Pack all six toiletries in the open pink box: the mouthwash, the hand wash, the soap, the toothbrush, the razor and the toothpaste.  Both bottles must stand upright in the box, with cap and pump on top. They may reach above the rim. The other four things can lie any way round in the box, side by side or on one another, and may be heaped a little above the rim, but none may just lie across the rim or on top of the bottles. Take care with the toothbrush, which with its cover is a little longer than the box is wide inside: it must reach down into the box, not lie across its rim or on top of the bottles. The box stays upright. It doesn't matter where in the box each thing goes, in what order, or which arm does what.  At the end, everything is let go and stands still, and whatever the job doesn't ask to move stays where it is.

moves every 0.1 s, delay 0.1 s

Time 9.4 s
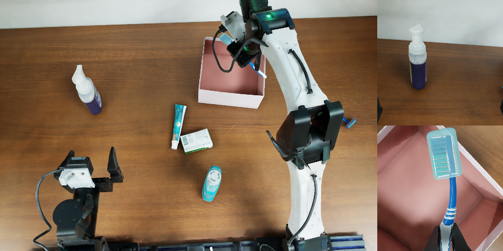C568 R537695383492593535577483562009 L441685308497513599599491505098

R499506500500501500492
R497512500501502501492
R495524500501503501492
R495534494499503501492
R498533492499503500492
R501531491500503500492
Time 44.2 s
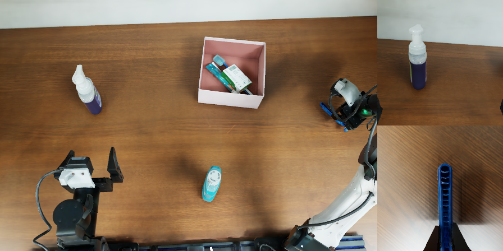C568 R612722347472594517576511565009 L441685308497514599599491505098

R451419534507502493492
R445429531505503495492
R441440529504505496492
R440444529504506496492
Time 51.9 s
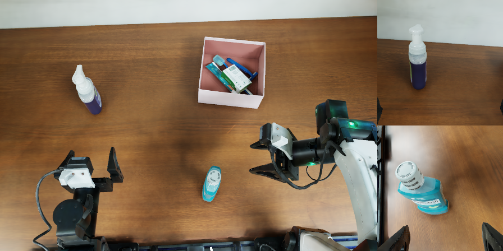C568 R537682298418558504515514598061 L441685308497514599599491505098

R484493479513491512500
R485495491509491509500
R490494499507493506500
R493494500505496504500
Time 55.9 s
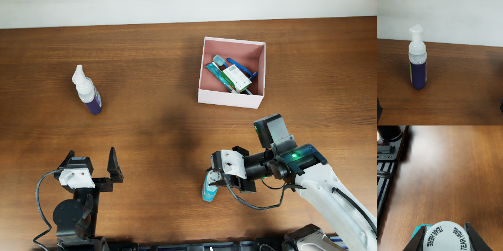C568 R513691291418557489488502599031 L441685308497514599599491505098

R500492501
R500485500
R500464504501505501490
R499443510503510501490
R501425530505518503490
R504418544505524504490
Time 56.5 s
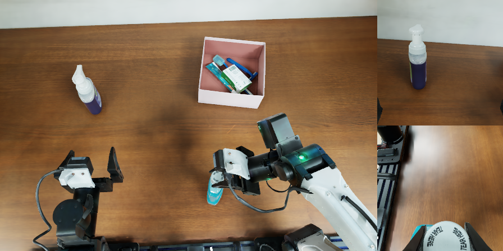C568 R514684290420560493495505600031 L441685308497514599599491505098

R511428557503530504490
R517437566501534503490
R521446573500538502490
R522450578500540502490
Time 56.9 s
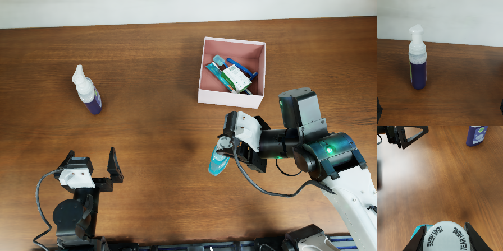C568 R517664307421558519524501597031 L441685308497514599599491505098

R525456581500543502490
R528459583500545502490
R531464586501546502490
R533468588502547501490
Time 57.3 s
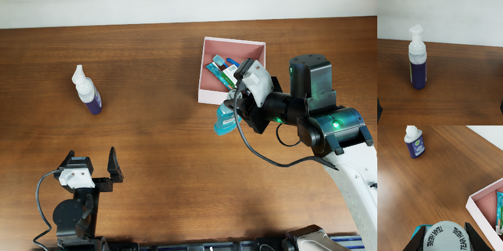C568 R523655331435559548560502580031 L441685308497514599599491505098

R536473589503548501490
R538476589504548501490
R538481588505546501490
R539483587506544500490
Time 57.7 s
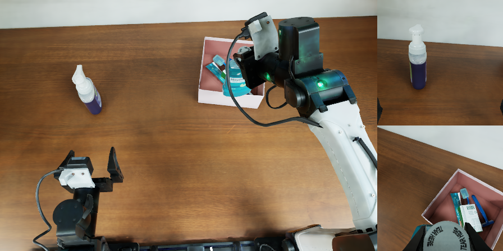C568 R530653358462562569588502547031 L441685308497514599599491505098

R538486582507540500490
R536487577508537500490
R533491561508531500490
R531493548508526500490
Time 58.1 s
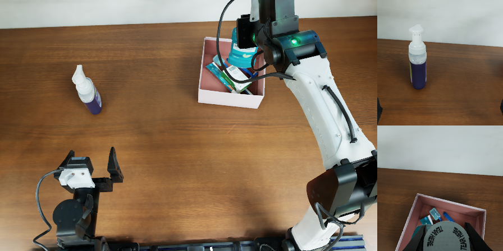C568 R536658383489563577599500514031 L441685308497514599599491505098

R525492530508519499490
R520487519509515500490
R515480512509510500490
R513479509508508499490
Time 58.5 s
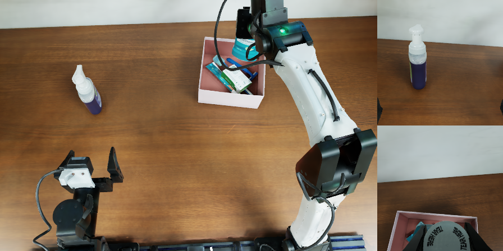C568 R540663391501563578600500499031 L441685308497514599599491505098

R511482506506506499490
R510482506506505499490
R509482506506505499490
R510482506506505499490
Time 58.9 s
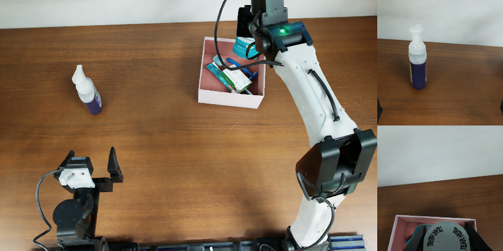C568 R541663391503562578600500497031 L441685308497514599599491505098

R508483506506504499490
R506484505505503500490
R504486504504502500490
R503490502
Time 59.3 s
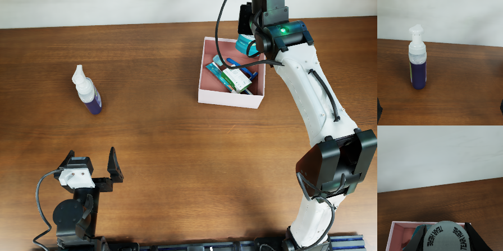C568 R543660392506559580600499493031 L441685308497514599599491505098

R501495501
hold
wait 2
R499506499
R499513498
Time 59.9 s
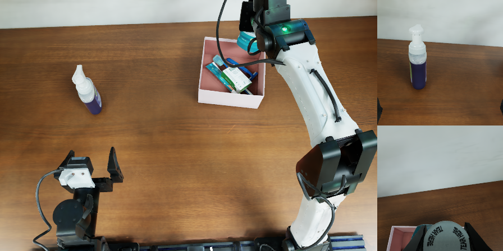C568 R543658393507557582600499492031 L441685308497514599599491505098

R499527497
R500542492496499499490
R504545492495499499490
R507540494497499499490
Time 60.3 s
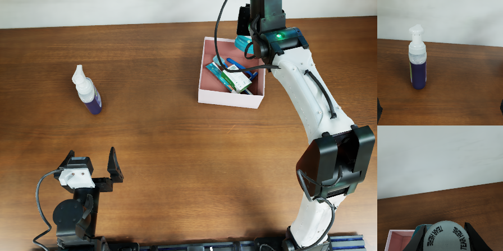C568 R543666395507556583600500492031 L441685308497514599599491505098

R508534498
R508535499497498500490
R506535500496497499490
R503538502495497499490
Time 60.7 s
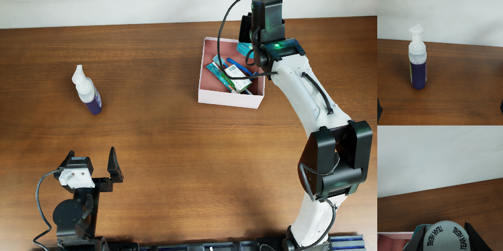C568 R546673396508554584599501490031 L441685308497514599599491505098

R500539501494496498490
R499540500493496498490
R499536498493497498490
R500531497494497498490
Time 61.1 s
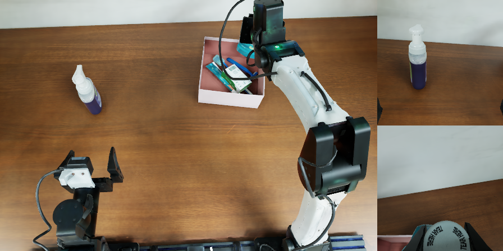C568 R547676398507554584600502491031 L441685308497514599599491505098

R500527496495497498490
R500526495494497498490
R500526495494498498490
R500525495495498498490
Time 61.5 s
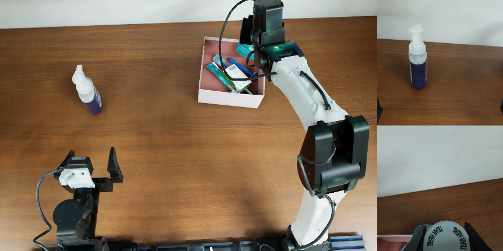C568 R547677398507554584600502491031 L441685308497514599599491505098

R500522496495498498490
R499516497496498499490
R498507498
R497501498
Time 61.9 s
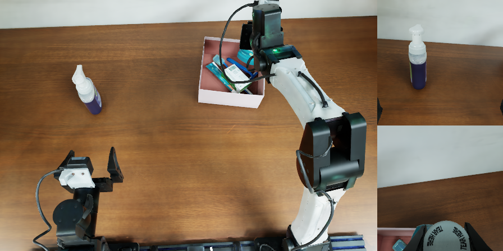C568 R547683397507557582600499492031 L441685308497514599599491505098

R498499498
R498499499
R499498499
R499498499
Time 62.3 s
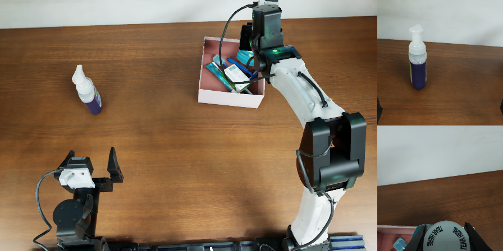C568 R547684397506558581600500493031 L441685308497514599599491505098

R499498499
R499497500
R499497500
R499497500
R499497500
R500497500
R500497500
R500497500
R500497500
R500497500
R500497500
R501501502
R502506503
R501511503
R501516502
R501519501
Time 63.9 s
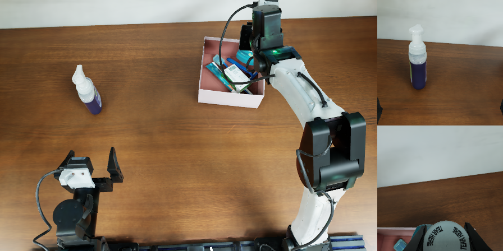C568 R547684397506557582600500493031 L441685308497514599599491505098

R501519501
R501515501
R501515501
R501514501
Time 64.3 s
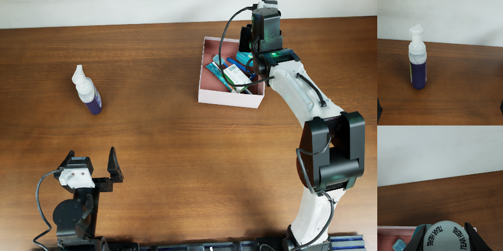C568 R547685397506556582600500493031 L441685308497514599599491505098

R501513502
R501513502
R501512502
R501512501
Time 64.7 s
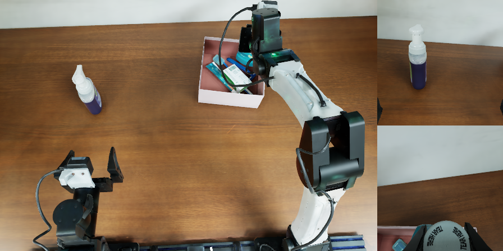C568 R547686397506556583600500493031 L441685308497514599599491505098

R501511501
R501506501
R501502500
hold
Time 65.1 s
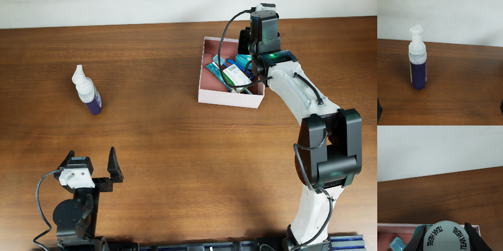C568 R547689397506558581600500493031 L441685308497514599599491505098

hold
hold
R501498500
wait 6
R500503499
R500507497
R501510497
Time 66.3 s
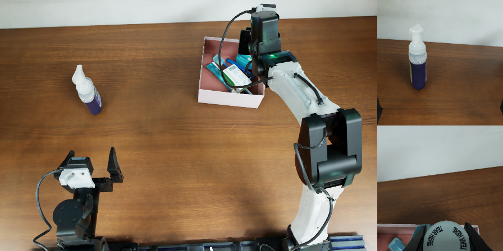C568 R547690397506558582600500493031 L441685308497514599599491505098

R501511497
R500509496
R500509496
R500509496497500499532
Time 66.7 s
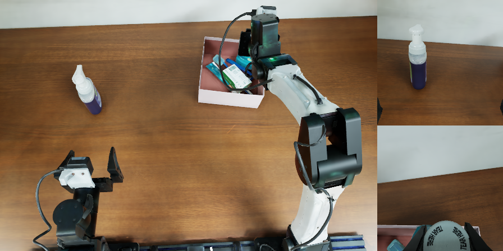C568 R547690398506556583600500493031 L441685308497514599599491505098

R500509496497500499532
R500509496498500499525
R500509496
R500508496
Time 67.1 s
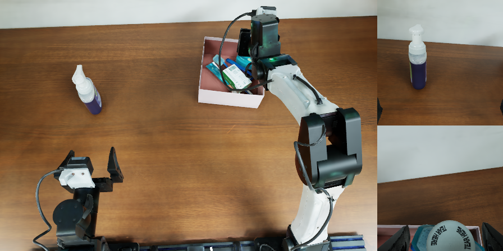C568 R548691397506556583600500493061 L441685308497514599599491505098

R500505497
R500503498
R499497492
R499491486
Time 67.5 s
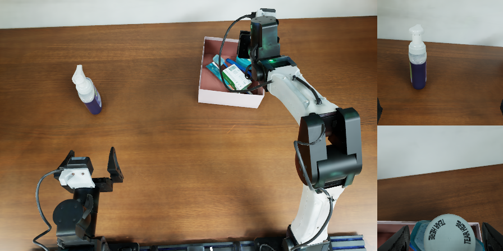C568 R548693397506557582600500493061 L441685308497514599599491505098

R500476468499498500500
R501459454
R506450440502496501500 L496500505497500502474
R510451432502494501500 L491500511494500505474
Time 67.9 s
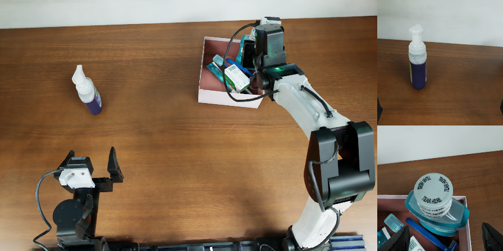C568 R550688385506560580600498493061 L441685308496514599599491505092

R517466428499494501500 L480501525487503510487
R522476428498494501500 L474496536482507513500
R530484430497496501500 L469495548480517513500
R533488430497498501500 L470494555482526511500
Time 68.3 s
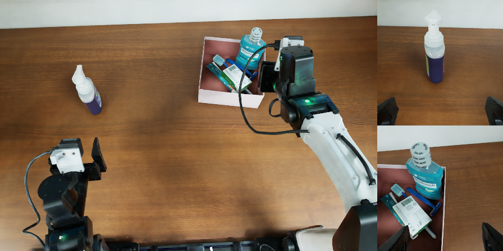C568 R558676359504562579600498497061 L431688316492533594600499509073

R532490435498500502500 L473491557489533507500
R531492439498501502500 L479490556495538503500
R526495450498502502500 L488490548502537500500
R521497459499503502500 L495490542506535498500
